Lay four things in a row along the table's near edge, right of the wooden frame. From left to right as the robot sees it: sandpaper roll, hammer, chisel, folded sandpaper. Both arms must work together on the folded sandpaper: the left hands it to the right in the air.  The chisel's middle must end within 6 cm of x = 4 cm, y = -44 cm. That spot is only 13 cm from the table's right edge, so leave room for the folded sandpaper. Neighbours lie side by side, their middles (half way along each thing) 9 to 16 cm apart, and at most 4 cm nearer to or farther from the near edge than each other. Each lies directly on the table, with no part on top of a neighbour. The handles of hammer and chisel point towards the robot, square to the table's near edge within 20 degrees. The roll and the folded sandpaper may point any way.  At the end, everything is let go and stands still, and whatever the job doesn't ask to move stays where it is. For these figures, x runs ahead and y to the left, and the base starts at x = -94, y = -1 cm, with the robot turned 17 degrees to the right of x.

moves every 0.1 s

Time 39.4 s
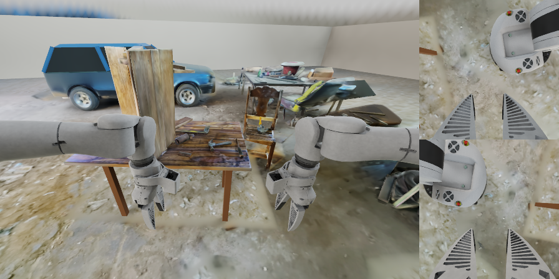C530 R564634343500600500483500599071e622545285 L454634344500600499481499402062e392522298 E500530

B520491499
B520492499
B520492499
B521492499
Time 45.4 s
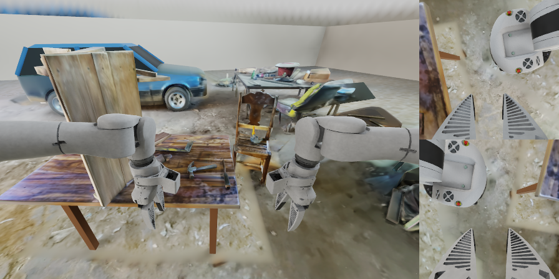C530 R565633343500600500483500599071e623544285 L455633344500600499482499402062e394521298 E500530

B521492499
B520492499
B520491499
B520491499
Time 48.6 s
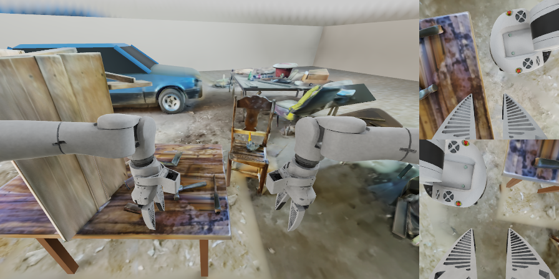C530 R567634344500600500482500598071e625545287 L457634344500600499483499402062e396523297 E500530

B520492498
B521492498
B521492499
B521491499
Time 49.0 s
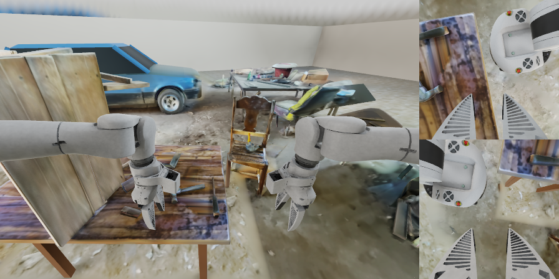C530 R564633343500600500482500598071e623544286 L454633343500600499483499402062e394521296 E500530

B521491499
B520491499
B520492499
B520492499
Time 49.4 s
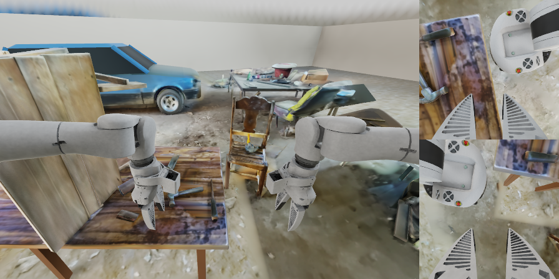C530 R565634342500600500482500598071e623545285 L455634342500600499483499402062e394522296 E500530

B520492499
B520492499
B521492499
B521492499
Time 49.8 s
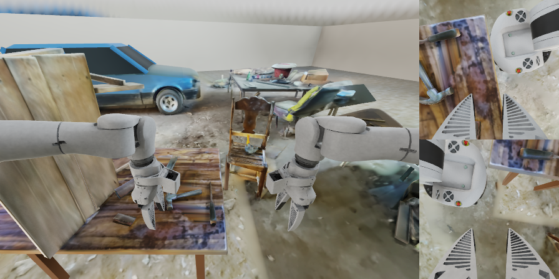C530 R565636349500600500481500598071e625547292 L455637348500600499483499401062e395525301 E500530

B521492499
B521491499
B520491499
B520491499
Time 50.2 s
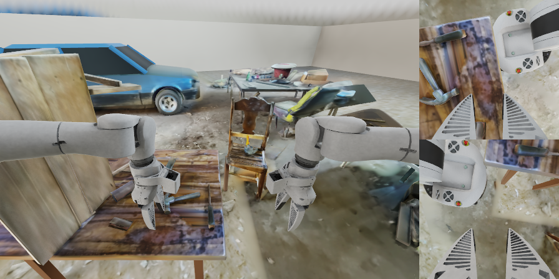C531 R566633342500600500482500598071e625544285 L456633341500600499483499401062e395521294 E500530

B520492499
B520492498
B516493499
B511495499
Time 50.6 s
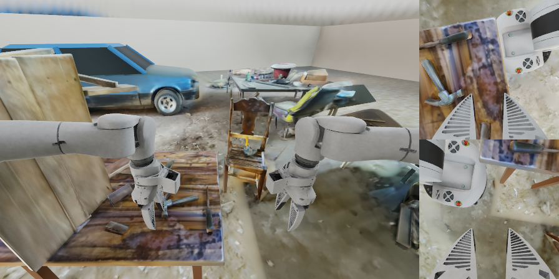C531 R566634342500600500482500598071e625545284 L456634342500600499483499402062e395522295 E500530

B507496499
hold
hold
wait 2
L500500503500499500500e500500500
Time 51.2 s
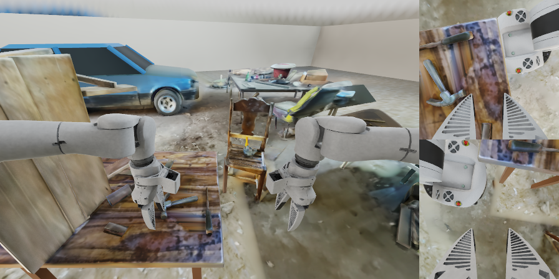C530 R563632343500600500482500598071e622543286 L453632343500600499483499401062e393521296 E500530

L501503510500497500500e504501504
L502507519500495500500e509503510
L503511527500493500500e514505515
L504513533500491500500e519506519
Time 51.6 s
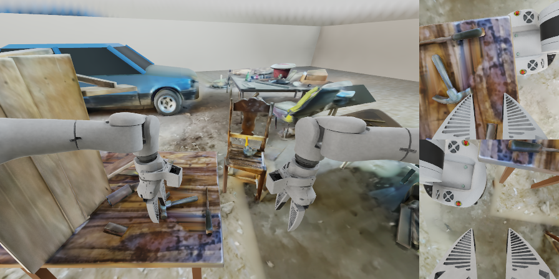C530 R563632343500600500482500598071e622543286 L453635352499600500491500400062e397522301 E500530

L505515537500489500500e524507522
L506517539500488500500e528509523
L508518538500488500500e531510523
L510518536499488500500e532511521
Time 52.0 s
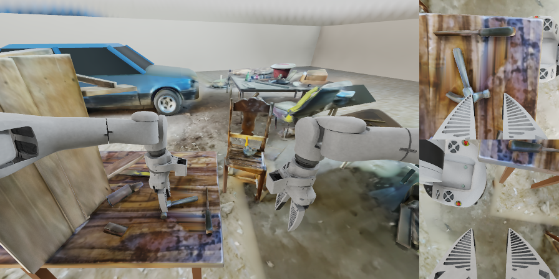C530 R563632343500600500482500598071e622543286 L455642368499600500507500400062e408525310 E500530

L510517533500488500500e533511519
L511517528500489499500e531510516
L510515523500490499500e528509513
L509512518500492500500e525508510
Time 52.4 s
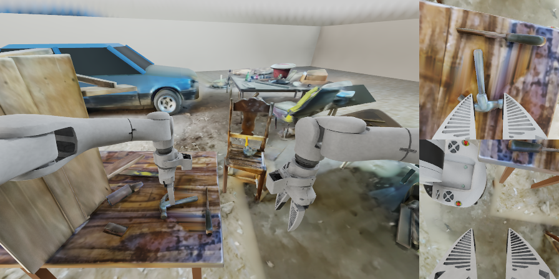C530 R563632343500600500482500598071e622543286 L458648380500600500522500402062e419529316 E500530

L508510512500494500500e519507507
L506506506500496499500e511504504
L503503501e505502501
hold
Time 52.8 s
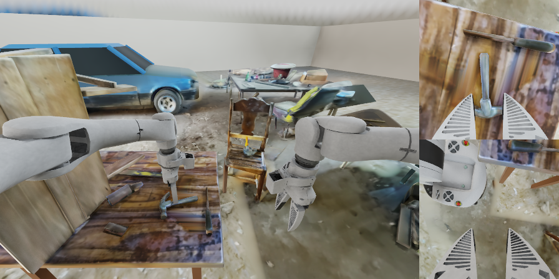C530 R563632343500600500482500598071e622543286 L459650383500600500526500403062e423530317 E500530

hold
hold
hold
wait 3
L500500501
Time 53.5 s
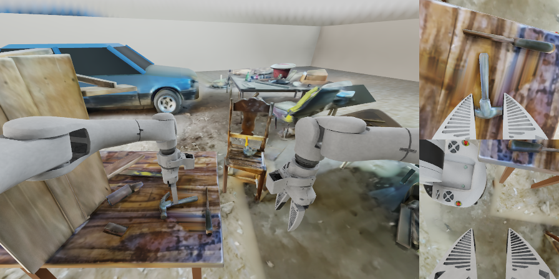C530 R563632343500600500482500598071e622543286 L459650382500600500527500404062e424530318 E500530

L500501501
L500502501
L501502502e507495502
L501502502e508493502
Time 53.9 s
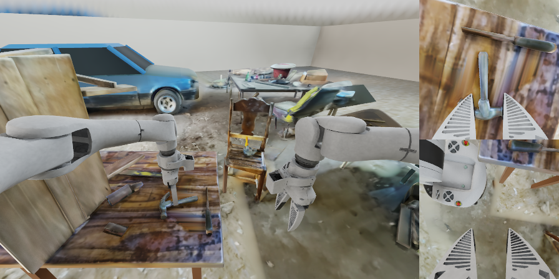C530 R563632343500600500482500598071e622543286 L459652382500600499527499404062e425530318 E500530

L501498506
L501499505
L501502503
L500503502500500501500
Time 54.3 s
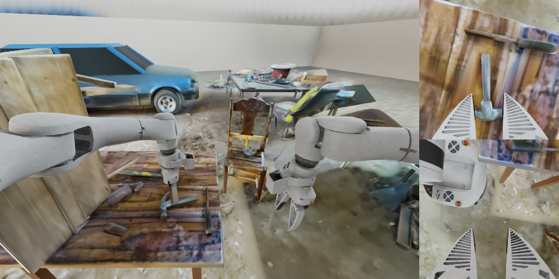C530 R563632343500600500482500598071e622543286 L459652384500600500528500404062e426529318 E500530

L500503501
L500502501
L498503501
L498503502
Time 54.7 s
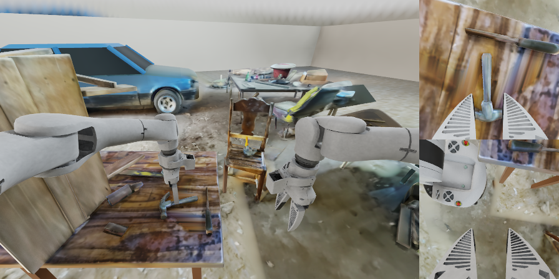C530 R563632343500600500482500598071e622543286 L459653384500600500528500404062e427529319 E500530

L499502501e506495501
L500502501e505494501
L501498505
L501501502
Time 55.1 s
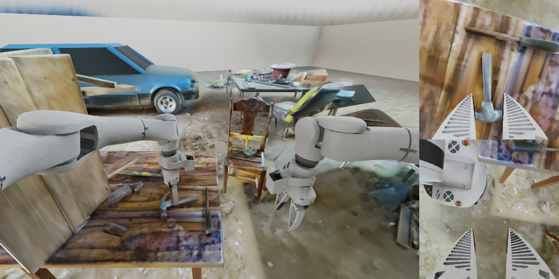C530 R563632343500600500482500598071e622543286 L459654384499600500528500404062e429528319 E500530

L500502501
L501503500
L501504500
L501504500
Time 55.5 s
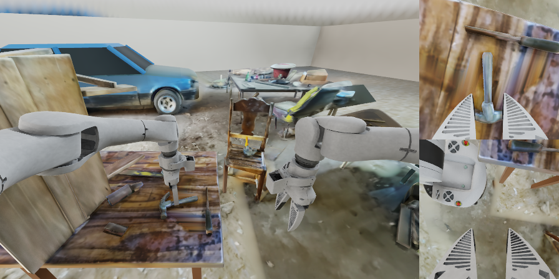C530 R563632343500600500482500598071e622543286 L459655384499600500528500404062e429529319 E500530

L500502500
L500502500
L500503500
L501503500
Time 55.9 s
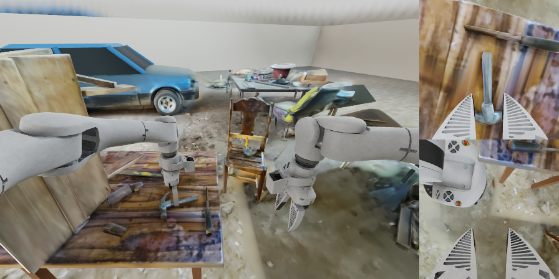C530 R563632343500600500482500598071e622543286 L459656384499600500528500404062e429529319 E500530

L501503500e504497501
L501503501e504497501
L501500504
L501501502
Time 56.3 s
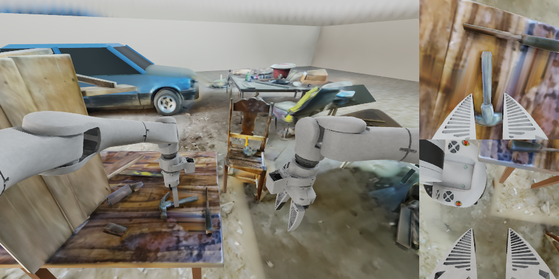C530 R563632343500600500482500598071e622543286 L459657384499600500528500404062e430529319 E500530

hold
L501502501
L501503501
L500503501
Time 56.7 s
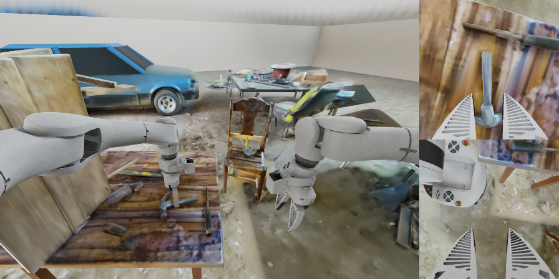C530 R563632343500600500482500598071e622543286 L459658384499600500528500404062e430530320 E500530

L500503501
L501502501
L501503501
L501503501
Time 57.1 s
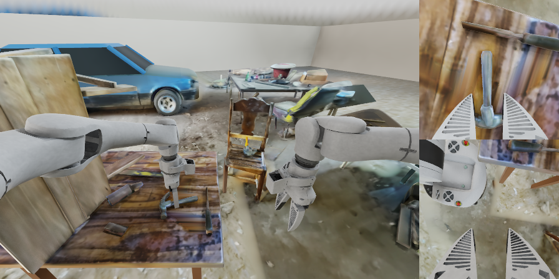C530 R563632343500600500482500598071e622543286 L459659384499600499528500404062e431530320 E500530

L500502501
L501501502
L500502502
L501503501
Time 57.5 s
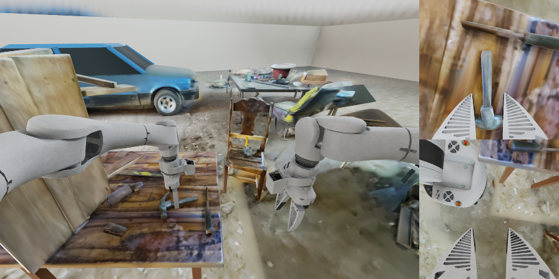C530 R563632343500600500482500598071e622543286 L459660384499600499528500404062e431531320 E500530

L501503501
L501502502
L501502502
L501502502
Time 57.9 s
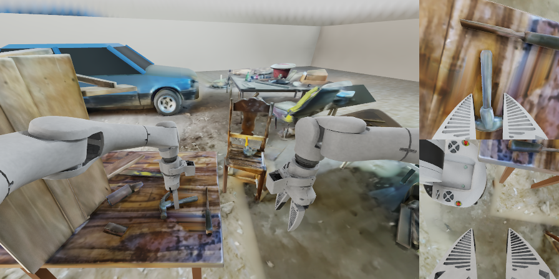C530 R563632343500600500482500598071e622543286 L459661384499600499528499404062e431532320 E500530

L500501502
L500501502
L500502502
L500503502
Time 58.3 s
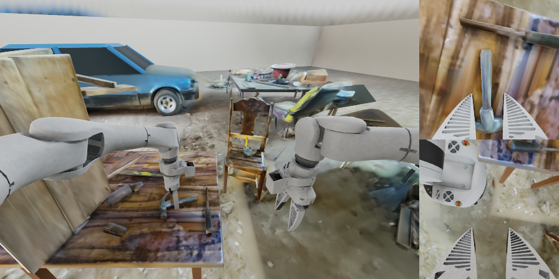C530 R563632343500600500482500598071e622543286 L459662384499600499528499404062e431532320 E500530

L501503502
L501502502
L501502503
L501502503
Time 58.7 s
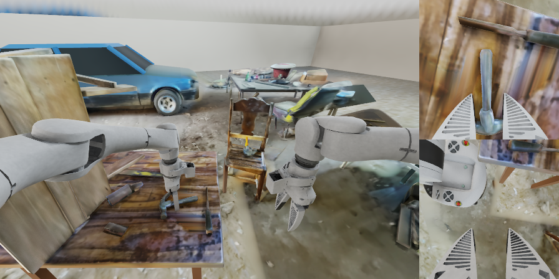C530 R563632343500600500482500598071e622543286 L459663384500600499528499404062e432533320 E500530

L501501502
L500501503
L500501503
L500502502
